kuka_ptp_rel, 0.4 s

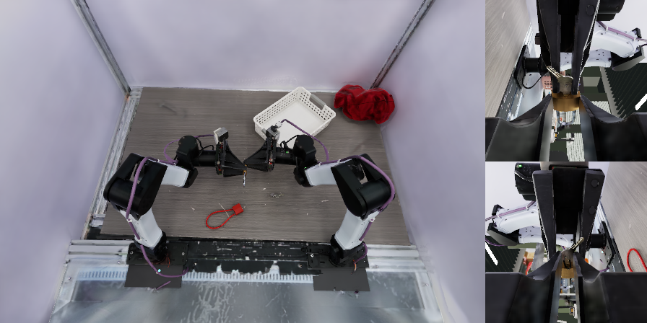R joints 25 104 40 62 -59 86, 271 5 174, 10 100 -1, 4 -1 -100, 14. L joints -22 102 36 65 68 -90, 247 20 174, 0 -100 -1, 2 -1 100, 30. Camera -138 22 933, 48 0 -88, 1 -100 1

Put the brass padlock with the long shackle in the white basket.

R: PTP_REL {A1 0.22, A2 -2.83, A3 0.35, A4 -7.26, A5 0.77, A6 -3.88}
R: GRIP(0.0)
L: PTP_REL {A1 0.15, A2 0.05, A3 0.01, A4 -0.18, A5 -0.09, A6 0.06}
L: GRIP(0.0)
